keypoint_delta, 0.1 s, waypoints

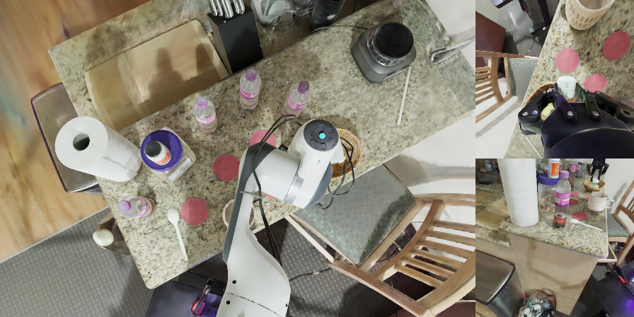R 165 970 130, 2 100 -7, -78 5 62, 45. Camera 1079, 0 99 16, 100 0 0

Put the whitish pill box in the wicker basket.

R575504523466503533526497482
